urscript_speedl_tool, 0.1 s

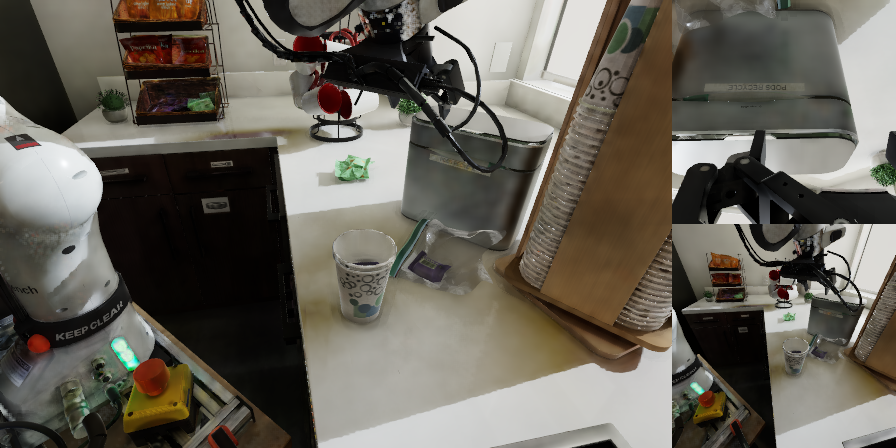R 141 163 599, 37 79 48, -77 -2 64, 89. Camera 419, 0 55 84, 100 0 0

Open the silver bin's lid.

speedl(in_tool([-0.028, -0.065, -0.002, -0.03, -0.17, -0.01]), a=5)
rq_move(1)
